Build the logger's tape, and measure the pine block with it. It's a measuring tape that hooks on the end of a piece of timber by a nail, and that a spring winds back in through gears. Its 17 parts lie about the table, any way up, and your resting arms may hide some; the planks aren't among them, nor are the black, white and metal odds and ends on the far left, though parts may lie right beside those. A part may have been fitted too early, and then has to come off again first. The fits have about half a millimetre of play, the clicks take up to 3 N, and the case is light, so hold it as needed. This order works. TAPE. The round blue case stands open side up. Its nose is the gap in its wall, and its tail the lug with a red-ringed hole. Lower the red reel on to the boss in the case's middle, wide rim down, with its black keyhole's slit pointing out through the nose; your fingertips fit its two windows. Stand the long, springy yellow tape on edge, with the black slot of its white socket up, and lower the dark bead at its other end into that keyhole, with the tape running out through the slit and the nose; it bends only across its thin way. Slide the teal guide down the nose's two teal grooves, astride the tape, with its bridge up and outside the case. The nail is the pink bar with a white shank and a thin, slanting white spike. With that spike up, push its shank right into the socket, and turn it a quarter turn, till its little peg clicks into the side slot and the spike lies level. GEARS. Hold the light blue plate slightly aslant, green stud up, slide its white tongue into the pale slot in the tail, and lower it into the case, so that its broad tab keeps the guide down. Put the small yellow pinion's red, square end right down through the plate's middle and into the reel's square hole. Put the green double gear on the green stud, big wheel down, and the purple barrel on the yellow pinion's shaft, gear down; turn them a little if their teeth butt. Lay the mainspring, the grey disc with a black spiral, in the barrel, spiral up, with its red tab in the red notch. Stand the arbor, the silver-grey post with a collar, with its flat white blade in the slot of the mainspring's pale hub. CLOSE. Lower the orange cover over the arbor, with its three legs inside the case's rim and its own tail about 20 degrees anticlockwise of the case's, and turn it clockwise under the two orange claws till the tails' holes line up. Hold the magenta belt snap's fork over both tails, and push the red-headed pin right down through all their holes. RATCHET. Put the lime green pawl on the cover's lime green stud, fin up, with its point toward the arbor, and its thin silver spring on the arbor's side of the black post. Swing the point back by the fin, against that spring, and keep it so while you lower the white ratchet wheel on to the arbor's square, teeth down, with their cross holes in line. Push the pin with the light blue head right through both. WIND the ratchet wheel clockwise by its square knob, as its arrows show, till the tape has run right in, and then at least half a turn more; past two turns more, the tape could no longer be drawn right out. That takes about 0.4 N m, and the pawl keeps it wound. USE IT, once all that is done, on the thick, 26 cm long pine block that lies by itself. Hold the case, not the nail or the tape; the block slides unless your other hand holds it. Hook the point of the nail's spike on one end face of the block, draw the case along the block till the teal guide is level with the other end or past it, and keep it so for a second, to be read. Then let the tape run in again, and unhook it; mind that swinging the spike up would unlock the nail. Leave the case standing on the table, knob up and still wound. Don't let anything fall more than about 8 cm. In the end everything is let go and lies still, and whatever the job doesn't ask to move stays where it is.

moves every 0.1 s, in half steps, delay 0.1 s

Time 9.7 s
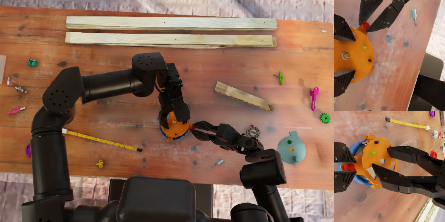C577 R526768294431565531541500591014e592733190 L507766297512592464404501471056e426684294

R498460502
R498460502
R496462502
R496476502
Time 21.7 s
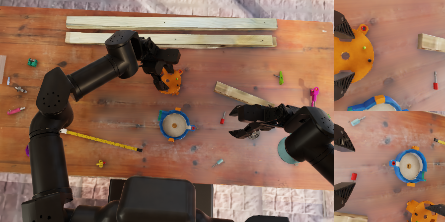C577 R559753296459591503506500600059e625675217 L501771344537592489472500404066e422689292

hold
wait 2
L498484500
L496466500
L462456503503506506469
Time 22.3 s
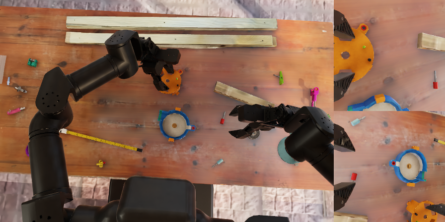C577 R559753296459591503506500600059e625675217 L501770343537592489472500404066e421688292

L432454502505512510469
L398476501507516513477
L379496497508520517491
L371506495508520519500
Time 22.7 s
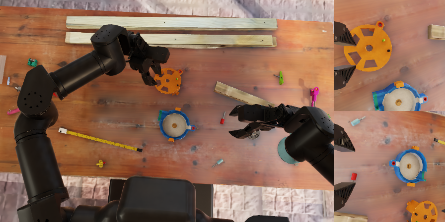C577 R559753296459591503506500600059e625675217 L485764343528595489463501407038e412683291

L373504495510520517500
L373504495510520517500
L373504495510522517500
L373502495510522517500
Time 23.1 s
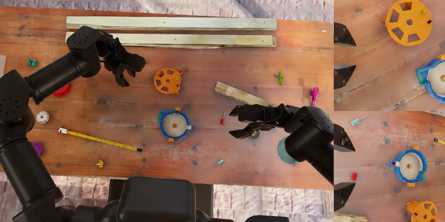C577 R559753296459591503506500600059e625675217 L458766343514599493448501414036e398679285

L373504495510520517500
L373504495511520515500
L373504495511520515500
L373502495513520515500
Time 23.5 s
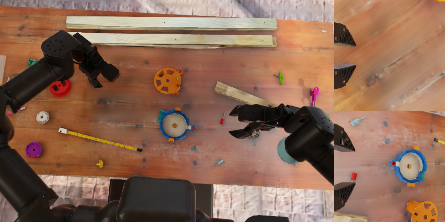C577 R559753296459591503506500600059e625675217 L430767342500600500435501424036e386677278

L377502495513520513500
L375504495513520513500
L375504497515520513500
L387502496513516511500
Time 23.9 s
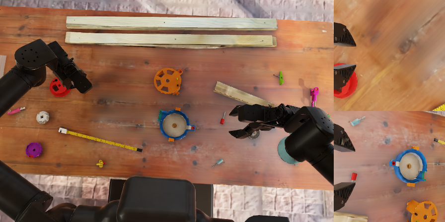C577 R559753296459591503506500600059e625675217 L404768341491599512423501436036e376676268

L401500497511514509500
L432500500508510505500
L454500498506506503500
L480498500
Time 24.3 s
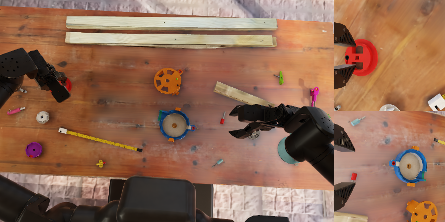C577 R559753296459591503506500600059e625675217 L386769340487597520417500444036e370677260

L494496501
L500496502
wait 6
L502510504
L503522506500498500500
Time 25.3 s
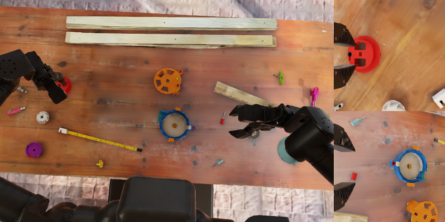C577 R559753296459591503506500600059e625675217 L385769341486597521417501444036e370677260

L500536504
L496544504500498502500
L494538503
L494530501
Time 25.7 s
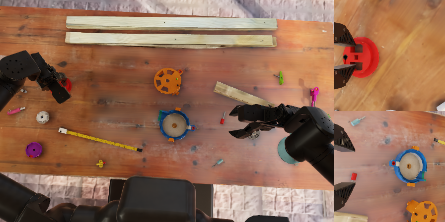C577 R559753296459591503506500600059e625675217 L385775342486597522417501444036e371678262

L496520502
L498512500
L498506498500498500464
L498504498500498500464
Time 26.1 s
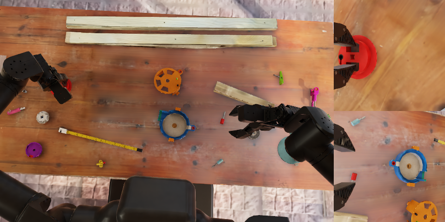C577 R559753296459591503506500600059e625675217 L385778343486597522418501443031e372679263

L498504498498500500475
L500504498498500500481
L500504496500500500481
L500504496500500500481
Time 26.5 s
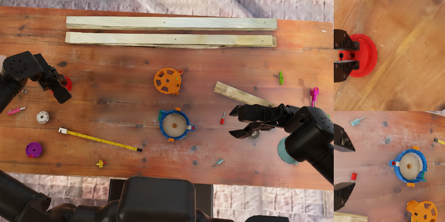C577 R559753296459591503506500600059e625675217 L384778343486597522418501443019e372679263

L500504496
L500504496
L500504496
L500504496
L500504496
L500504496
L500504496
L500504496
L500486496
L500468496
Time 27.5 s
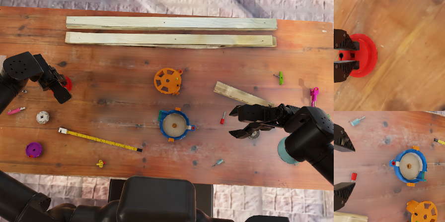C577 R559753296459591503506500600059e625675217 L384778343486597522418501443020e372679263

L537456491500506500490
L577454483502514500490
L612468470502522498490
L623478465502522498490
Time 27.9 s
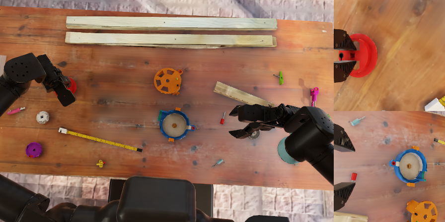C577 R559753296459591503506500600059e625675217 L394772339486597522414500448020e370677261

L629482461500524500490
L629482461502526500490
L629484459502524498490
L627488459500524500490
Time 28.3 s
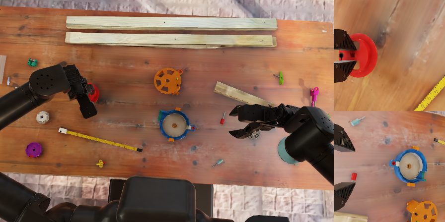C577 R559753296459591503506500600059e625675217 L420768330491597524407500463020e372676263

L629488459500526500490
L629486457500524500490
L627486455500524500490
L629486457500524500490
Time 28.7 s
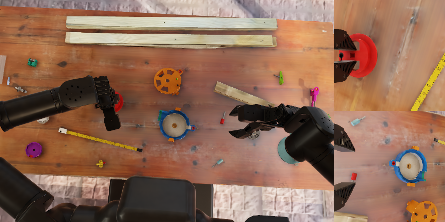C577 R559753296459591503506500600059e625675217 L446766322495596526402500479020e381675273

L625488457500524500490
L625488459500524500490
L627490457500524500490
L627492459500524498490
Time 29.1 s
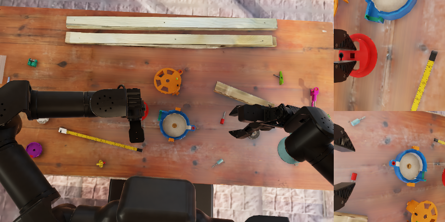C577 R559753296459591503506500600059e625675217 L472764313499596526400500496020e396675284

L625500459500522498490
L625504461500522500490
L611510462500520500490
L598514469500516500490
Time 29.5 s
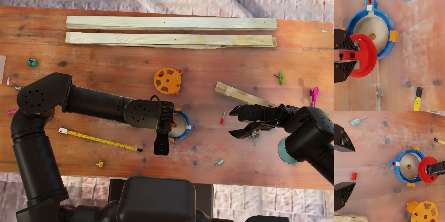C577 R559753296459591503506500600059e625675217 L498765304504597526401501513020e416676292

L555526485500508500490
L518532498
L498522504
L500506500
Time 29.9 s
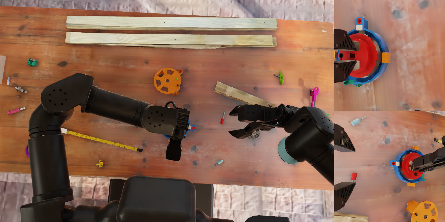C577 R559753296459591503506500600059e625675217 L507770301505597525402501518020e427679294

L502498502
L502498504
L502498504
L502498502
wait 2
L502506502
L502514500
L498518498
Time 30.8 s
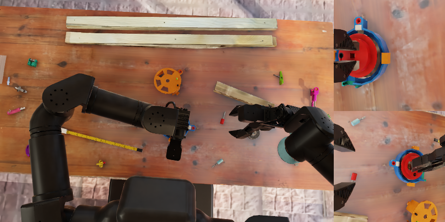C577 R559753296459591503506500600059e625675217 L508771301506596526402501518020e427680294

L498518498
L498512500
L498506500e496512498
Le496510498
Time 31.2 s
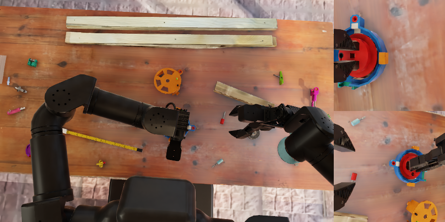C577 R559753296459591503506500600059e625675217 L508773301505596526402501519020e428681294

hold
hold
hold
L500506500
L500514498500502500490
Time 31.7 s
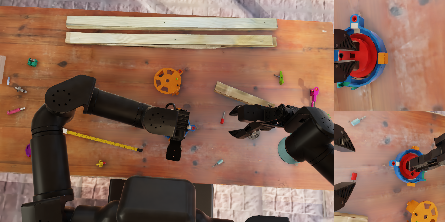C577 R559753296459591503506500600059e625675217 L508774301505597526402501518020e428682294

L498518498
L498518496
L500512498
L500506498e498512498
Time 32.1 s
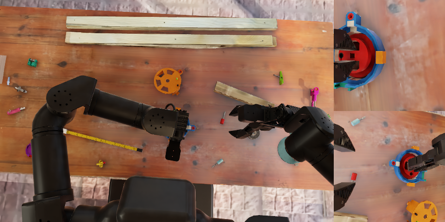C577 R559753296459591503506500600059e625675217 L507776301506596526402501519020e427684294

Le498512498
hold
hold
hold
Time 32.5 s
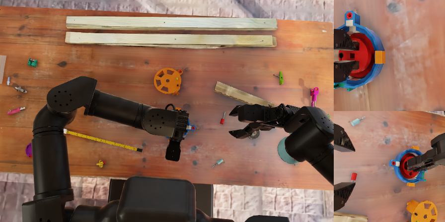C577 R559753296459591503506500600059e625675217 L507777301506596526402501519020e427685294

hold
L500502498
L498502496
L498502496
L500502496
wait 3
L500502498500500500514
L500502498500500500510
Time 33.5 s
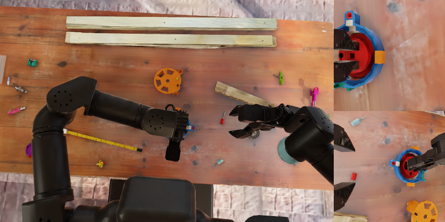C577 R559753296459591503506500600059e625675217 L507777301506596526402501519021e427685294

L500502498500500500508
hold
hold
hold
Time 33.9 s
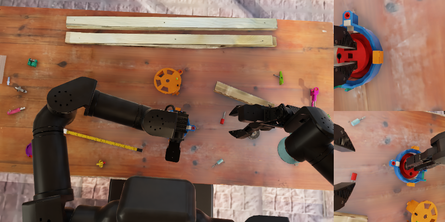C577 R559753296459591503506500600059e625675217 L507777300506597526402501519028e427685294

hold
L498482502
L496466502
L462462497490476499518
L425466491478456500518
L404480486474446496513
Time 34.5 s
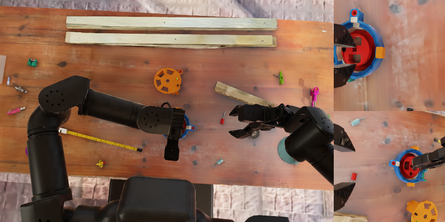C577 R559753296459591503506500600059e625675217 L499771299502598518400501503041e418684292

L402488482473442492505
L400496481473440490500
L404496482475440488500
L404498482477438484500
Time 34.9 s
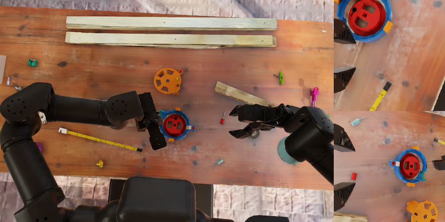C577 R559753296459591503506500600059e625675217 L480770296503600502407504464046e398686284

L406500484478438482500
L408500484478438482500
L410500486480438482500
L413500488486438479500
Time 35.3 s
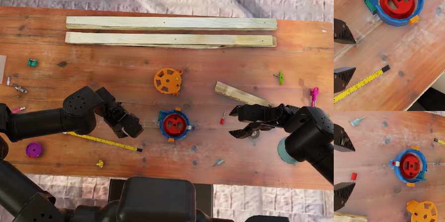C577 R559753296459591503506500600059e625675217 L461770292519598490434505425046e375688265

L413500488490438479500
L412500486492438479500
L415500487494436478500
L417502487496436478500
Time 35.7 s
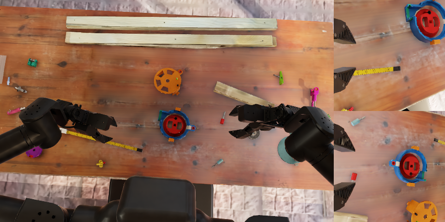C577 R559753296459591503506500600059e625675217 L443770290538592497476507403046e361684238

L419504487498438478500
L420504485500438478500
L419504487500436478500
L418506485502436480500
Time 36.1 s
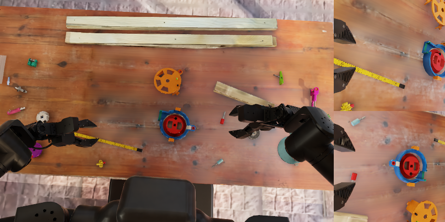C577 R559753296459591503506500600059e625675217 L427770288551584519524507403046e358677211

L419508487504436480500
L422508485506436479500
L423508487509436483500
L427510486511436485500
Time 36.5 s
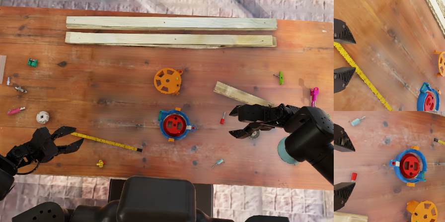C577 R559753296459591503506500600059e625675217 L411771286547575547566505425046e363674190

L427510488513436485500
L435510488513440487500
L441510489513444489500
L461508493511462491500
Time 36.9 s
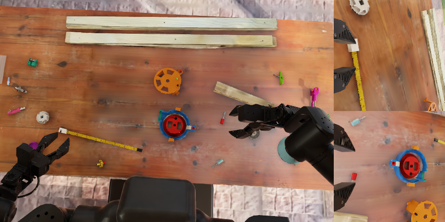C577 R559753296459591503506500600059e625675217 L396773285526566571593503463046e371675175

L475506494507476493500
L488500499504488498500
L496500500
hold
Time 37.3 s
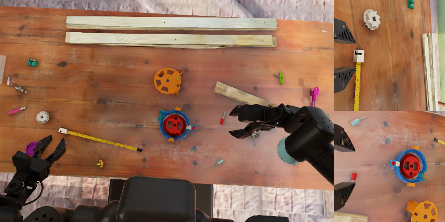C577 R559753296459591503506500600059e625675217 L391774284517562577597501478046e375679170

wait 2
L501504510500502500500
L504512518500506500500
L506520528500506500500
L509524531500506500500
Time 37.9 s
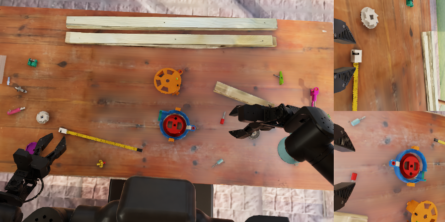C577 R559753296459591503506500600059e625675217 L392775287519562577597501475046e373681173

L508520527
L504516520
L501512512
L501506508
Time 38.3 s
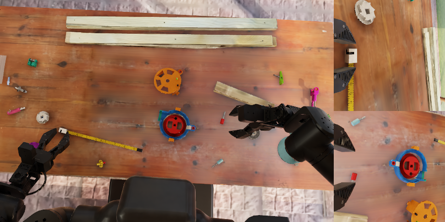C577 R559753296459591503506500600059e625675217 L393779291520561576596501473046e370685178

L500504502500500500460
L500502500500500500460
L500500500500500500464
L500500500500500500472
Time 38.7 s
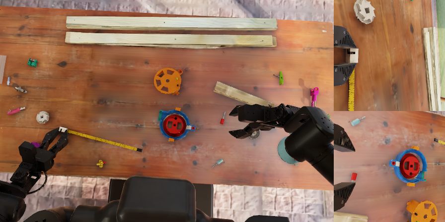C577 R559753296459591503506500600059e625675217 L393780292520561576596501473028e370685178

L500500500500500500472
L500500500500500500472
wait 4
L500496502490500503490
L500490502478500506490
L502488504465500511490
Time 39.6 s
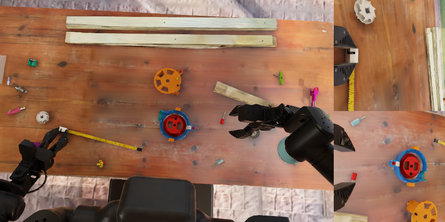C577 R559753296459591503506500600059e625675217 L393779292519566573597500474028e368684180

L505488506455502514490
L505488508451504514490
L503488510449504516490
L501490512451504516490
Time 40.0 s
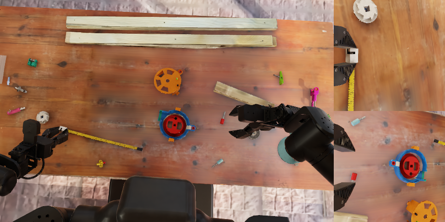C577 R559753296459591503506500600059e625675217 L394778292512588546597500475028e362678194

L499492514451504516490
L497494516451502516490
L495496516451502514490
L496498518451500514490
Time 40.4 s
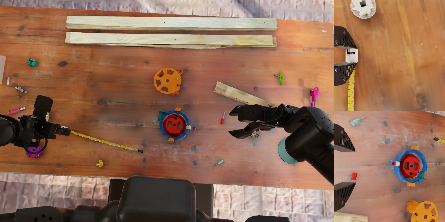C577 R559753296459591503506500600059e625675217 L395777293502600509596500473028e359680225

L495502516451498514490
L495506514451498514490
L493508511449498516490
L493510511449498516490
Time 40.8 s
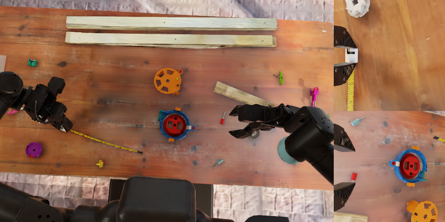C577 R559753296459591503506500600059e625675217 L396777294492595471596499472028e368684256

L485506509449498518490
L478504506458498520490e679434641
L474502504460496520490e681468619
L500500500500500500490
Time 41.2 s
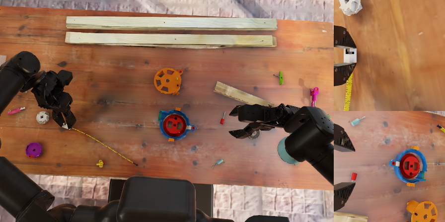C577 R559753296459591503506500600059e625675217 L397778297489590458596498471029e379679272

L500500500500500500490
L503502484492502499490
L497492490
L497494494
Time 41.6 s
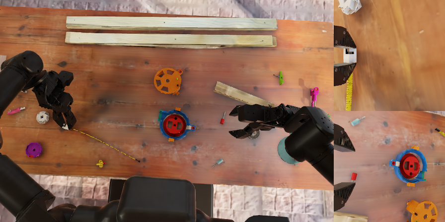C577 R559753296459591503506500600059e625675217 L397778297489590457596498471028e381678273

L499498492
L499498494
L499498494
L499498494
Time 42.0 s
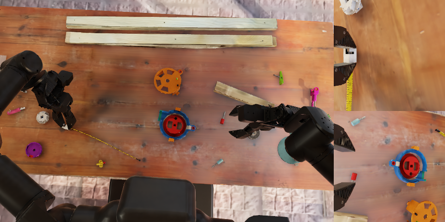C577 R559753296459591503506500600059e625675217 L397777296489590457596498471028e380678273

L498498496
L498498496
L500498496
L500498496
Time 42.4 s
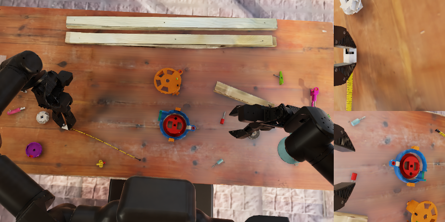C577 R559753296459591503506500600059e625675217 L397777296489590457596498471028e380678273

L500498496
L500498496
L500498496
L500498496
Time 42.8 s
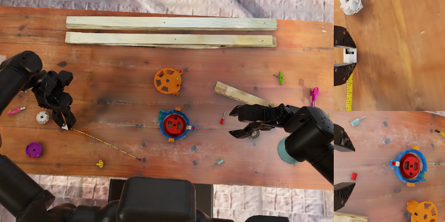C577 R559753296459591503506500600059e625675217 L397777296489590457596498471028e380678273

L500498496
L500498496
L498498496
L497500494
L498498496
L500498496
L497498494
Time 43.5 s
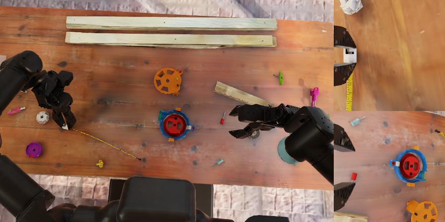C577 R559753296459591503506500600059e625675217 L397777296490590457596497471028e380678273

L498498496
L500498496
L500498496
L499500494
L499500494498500502490
L499500494496500504490e511482511
L497502494e515474515
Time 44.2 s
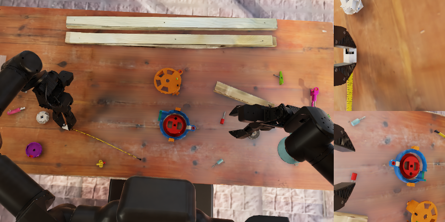C577 R559753296459591503506500600059e625675217 L397777295489589456596498471028e381678273

L499502510
L501508516506496503490
L505508516506496501490
L504510518506496501490
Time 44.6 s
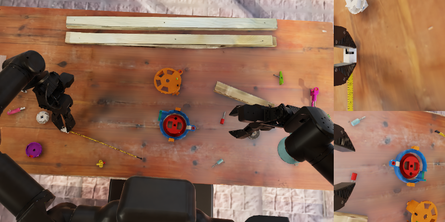C577 R559753296459591503506500600059e625675217 L397776294487588454595498470028e382675274

L504508518506496501490
L501504510
L501502506
L500502504
